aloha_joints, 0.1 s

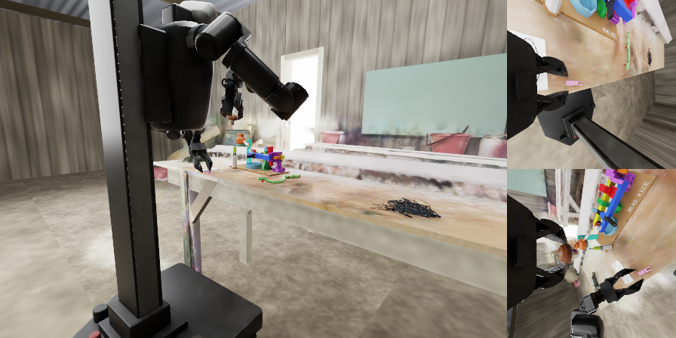R joints -46 -30 50 -134 71 -47 71, 383 84 280, 57 57 -59, -61 78 15, 54. L joints 1 57 -26 -105 3 -1 -69, 268 165 15, -19 -68 -70, -97 26 0, 37. Camera -577 -840 258, 76 62 -18, 63 -77 0
[0.015, 0.988, -0.455, -1.837, 0.058, -0.021, -1.196, 0.40, -0.796, -0.528, 0.875, -2.337, 1.234, -0.820, 1.244, 0.58]

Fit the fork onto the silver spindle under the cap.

[0.014, 0.981, -0.460, -1.834, 0.053, -0.020, -1.191, 0.39, -0.796, -0.528, 0.875, -2.337, 1.234, -0.820, 1.244, 0.42]
